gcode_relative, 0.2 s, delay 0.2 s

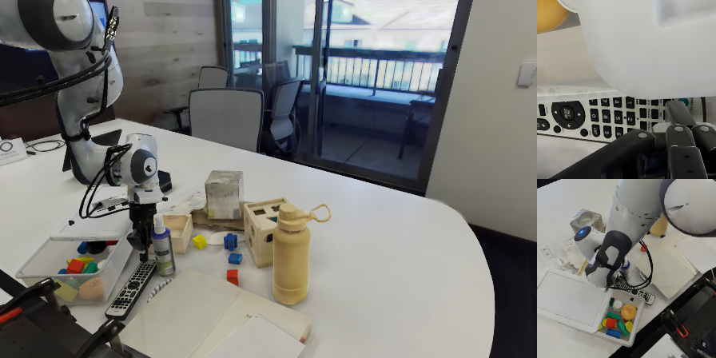R 470 143 43, -30 -12 -95, 89 33 -32, 0. Camera 7 -536 648, 78 45 -44, 50 -87 -1

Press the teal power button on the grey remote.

G91 G1 X0.0 Y0.1 Z-0.3
